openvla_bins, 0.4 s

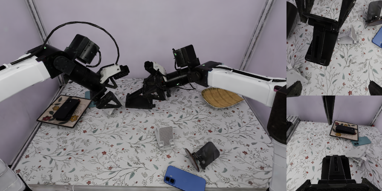R 11 -27 666, -90 27 34, 3 -73 68, 69. L -99 -2 610, 62 42 66, 24 70 -67, 94. Camera 668, -1 -76 -65

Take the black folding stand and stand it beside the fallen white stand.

126 121 112 130 106 110 77 129 129 128 128 128 128 255
